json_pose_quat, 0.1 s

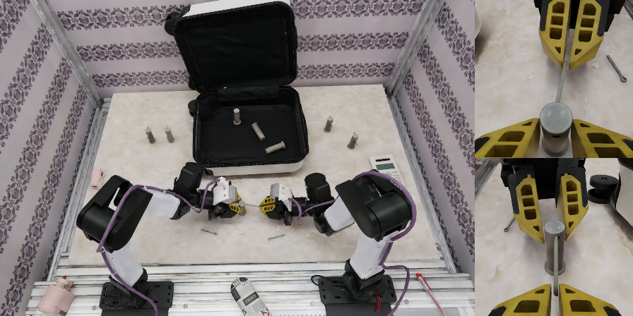R 233 -60 55, 16 94 -30, 99 -17 -1, 3. L 242 13 53, 0 -89 -45, -100 -1 0, 20. Camera -174 -15 977, 54 3 -84, -2 -100 -4
{"right": {"position": [0.233, -0.060, 0.055], "rotation": [0.385, -0.617, -0.518, -0.450], "gripper": 0.003}, "left": {"position": [0.242, 0.013, 0.053], "rotation": [0.372, 0.603, -0.599, 0.373], "gripper": 0.020}}

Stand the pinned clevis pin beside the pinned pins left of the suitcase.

{"right": {"rotation": [0.384, -0.617, -0.518, -0.451], "gripper": 0.000}, "left": {"position": [0.242, 0.013, 0.047], "rotation": [0.364, 0.610, -0.603, 0.363], "gripper": 0.000}}
